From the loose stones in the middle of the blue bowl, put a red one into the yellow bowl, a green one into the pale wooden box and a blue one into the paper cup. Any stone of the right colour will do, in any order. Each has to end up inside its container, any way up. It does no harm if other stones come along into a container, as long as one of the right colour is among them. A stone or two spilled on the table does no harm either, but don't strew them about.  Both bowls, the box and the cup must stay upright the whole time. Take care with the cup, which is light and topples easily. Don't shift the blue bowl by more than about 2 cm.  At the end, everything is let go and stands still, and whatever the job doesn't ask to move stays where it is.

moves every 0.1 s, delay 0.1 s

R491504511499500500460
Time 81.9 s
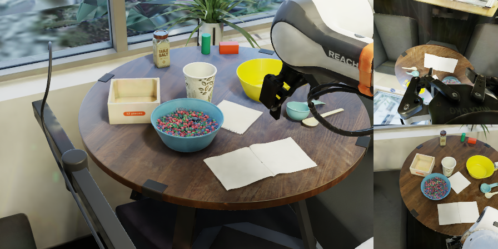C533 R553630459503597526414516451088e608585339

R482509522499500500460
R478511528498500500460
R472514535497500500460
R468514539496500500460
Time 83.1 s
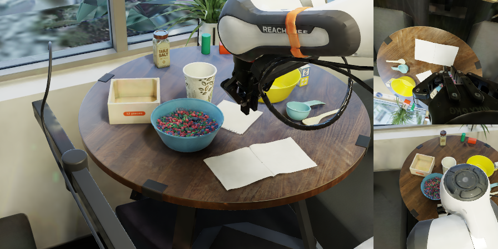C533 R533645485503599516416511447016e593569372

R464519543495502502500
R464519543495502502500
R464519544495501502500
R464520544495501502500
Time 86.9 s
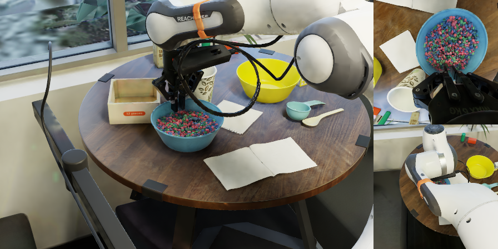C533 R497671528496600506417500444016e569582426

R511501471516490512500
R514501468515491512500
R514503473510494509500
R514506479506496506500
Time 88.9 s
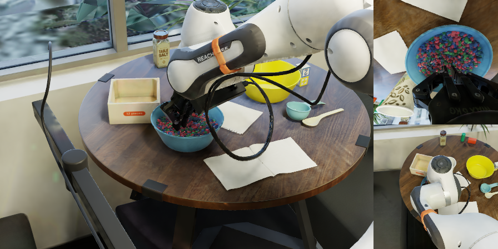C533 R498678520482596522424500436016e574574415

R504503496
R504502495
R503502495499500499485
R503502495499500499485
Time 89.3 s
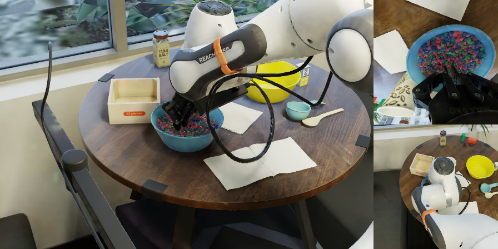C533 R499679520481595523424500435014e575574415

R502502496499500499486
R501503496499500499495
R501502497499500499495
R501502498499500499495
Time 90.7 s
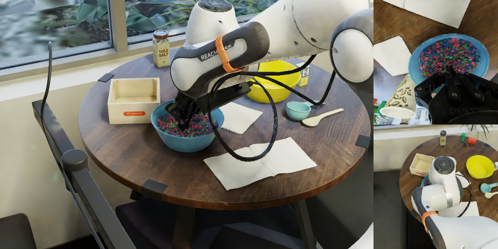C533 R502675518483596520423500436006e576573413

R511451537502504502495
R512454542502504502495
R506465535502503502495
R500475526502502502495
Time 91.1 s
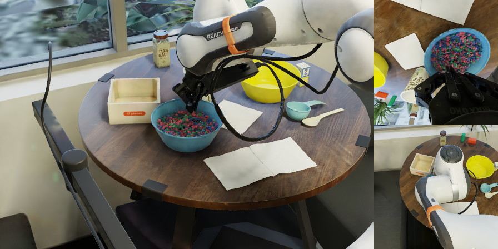C533 R507666525484596522421501439006e577573412

R494483518
R491486515
R491487515
R491487515
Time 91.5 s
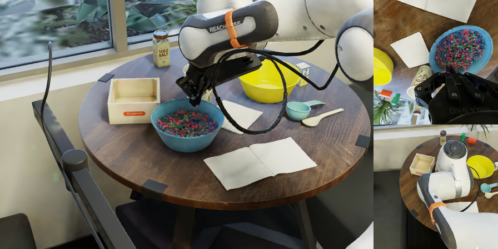C533 R508665526484596522421501439006e577573412

R492488514
R494490511
R496493507
R498497504
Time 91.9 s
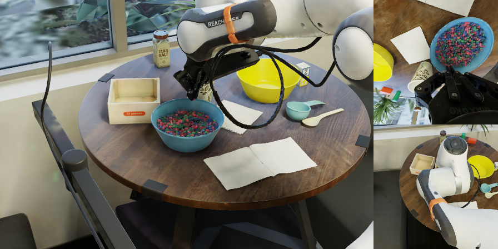C533 R506662529483596523420500439006e577573414

hold
hold
hold
hold
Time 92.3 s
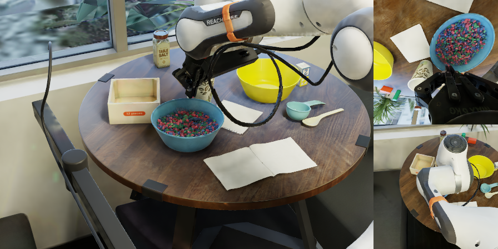C533 R505662530483596523421500439006e577574414

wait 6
R508485505
R516470511
R525465519
R532466525
R535472528
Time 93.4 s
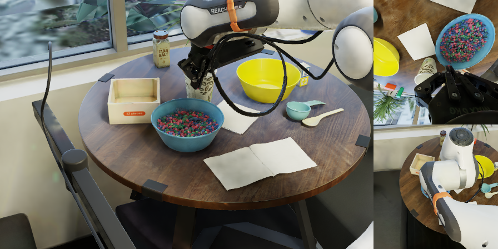C533 R511655534483596523421500439006e578573414

R527483522
R526491524
R527497527499501500495
R531501532
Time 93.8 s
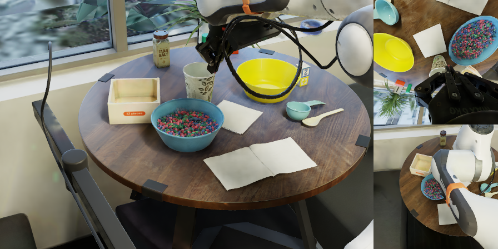C533 R522650541483596523420501440006e580574416

R525502529
R526506531
R527508532
R530510534
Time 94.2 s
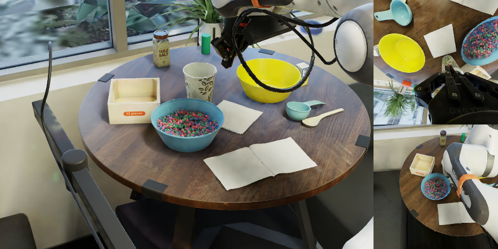C533 R530651548483596523420501440006e580575419

R525509529500501501495
R525512530
R526515531
R529517534
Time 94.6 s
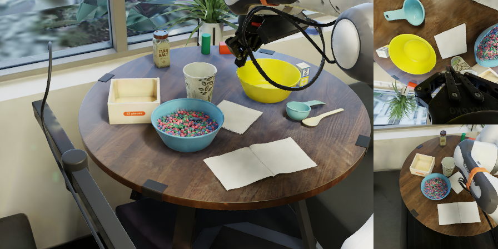C533 R539654555483596523420500440006e581578424

R523515530
R523519531501501500495
R523522531
R525526533
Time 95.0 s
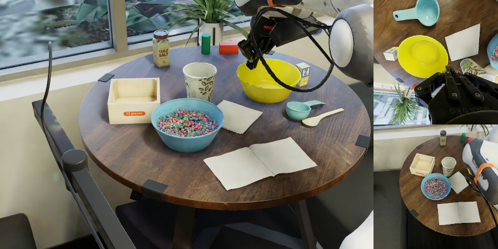C533 R547660561484596522420500441006e583581430

R521521530
R520525531502502501495
R519529530503502501495
R519533530503502501495
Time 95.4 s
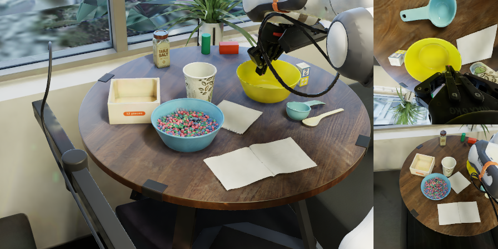C533 R554668566484596521419500441006e584585435

R517536528503501501495
R515537526503501501495
R509526521503501501495
R505514517503501501495
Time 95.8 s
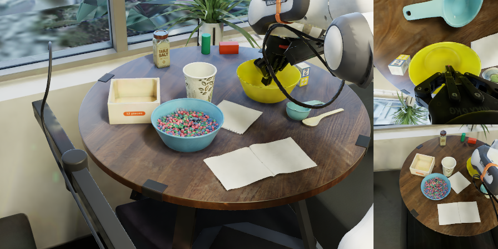C533 R558679571484596521419499441006e584588440

R501504513503501501495
R500498512503501501495
R501497511503501501514
R501498510503501501511
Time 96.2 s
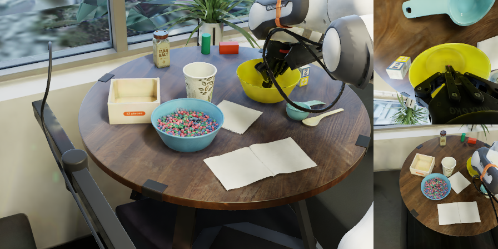C533 R558679572484596522419500442010e584590442

R501500508502501501511
R501502506
R500502504
R499501502
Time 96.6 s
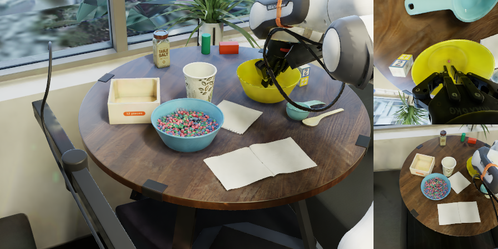C533 R559679574484596523418500442017e585590442

hold
R498499499
hold
hold
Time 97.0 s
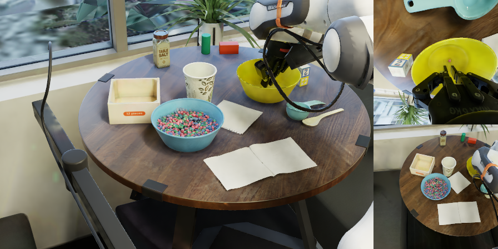C533 R559680574483596524418500442017e585591443

hold
R493486492
R485472485
R473455474
R466444464
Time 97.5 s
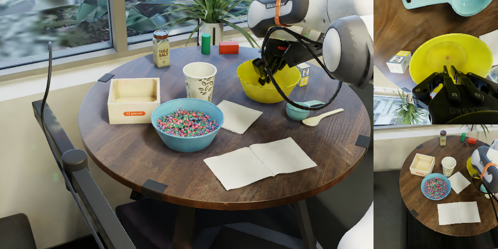C533 R555675574482595525419500441017e584589440

R460442453498502499500
R460445446497502498500
R466458446497503497500
R473469449497503496500
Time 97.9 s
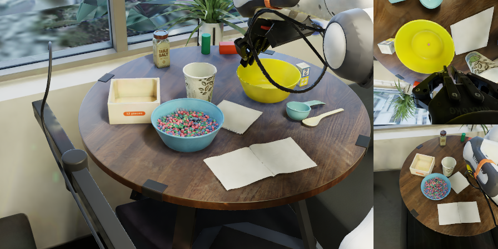C533 R539657565479594526419498441017e582583432

R478478452497503495500
R489488462497503495500
R488492463497503495500
R485493462497503495500
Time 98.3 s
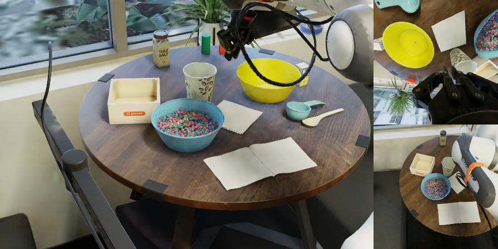C533 R529650556480595525419498442017e580578425

R479492458497503495500
R485494463498502496500
R484498462498502496500
R484503461498503495500
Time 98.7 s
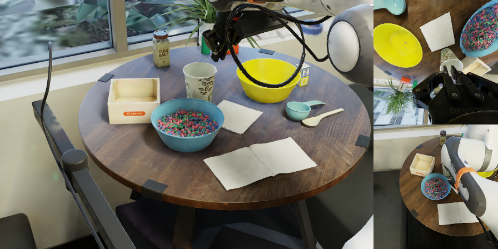C533 R521647549479595525419497442017e579576421

R480506458499503495500
R486506465499503495500
R486511466500503496500
R486517469501503496500
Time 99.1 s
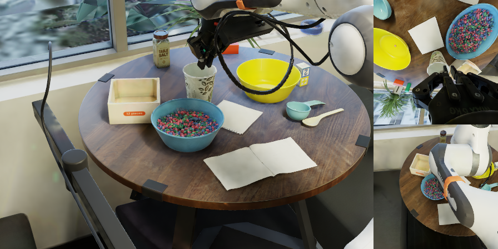C533 R512649540481595523418497442017e577575418

R483523468501503497500
R488519473501503497500
R490524474502503497500
R493526476502503497500
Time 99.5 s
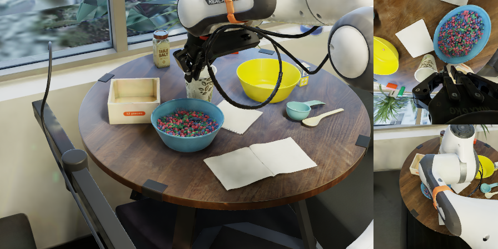C533 R504656533481596522418497443017e576574416

R494528476502503496500
R494526478501502496500
R499517483502502497500
R501515487502502497500
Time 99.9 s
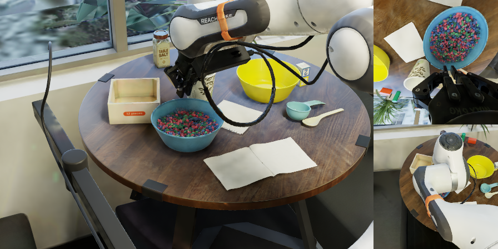C533 R500663528482596522418497443017e575574415

R503514490502502497500
R503515490501502497500
R502514491501502497500
R502513492501502498500
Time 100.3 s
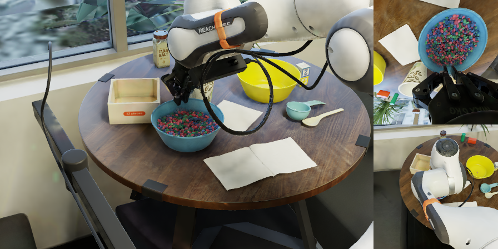C533 R499666527482596522417498444017e575574415

R502513493502502498500
R502513494502502498500
R501513493502502497500
R502511494501501497500
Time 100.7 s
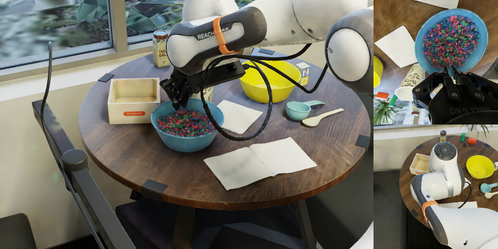C533 R498668526482596523417498444017e575575415

R502509495501501497500
R504506496501501498500
R504505497501502498500
R505504497501502498500
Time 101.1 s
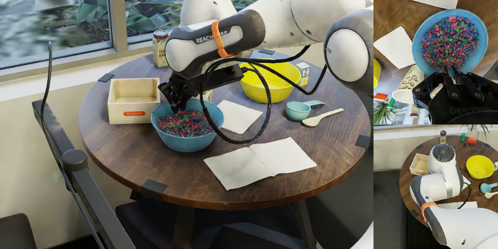C533 R498670525482596523417498444017e574575416

R505504497501501498500
R504504497
R503502498
R503500498
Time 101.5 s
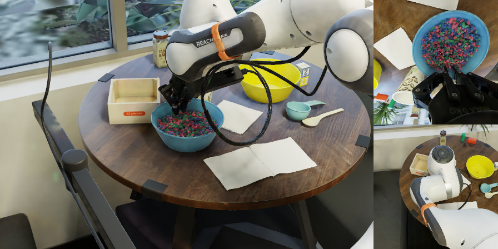C533 R498671525483596523417499445017e574575415

R503499499
R503498500
R503498500
R502498499
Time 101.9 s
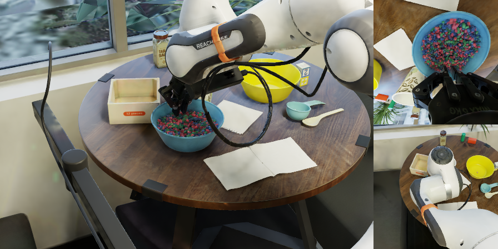C533 R499671525484596524417499445017e574575415

R501498499
R501499498
hold
hold
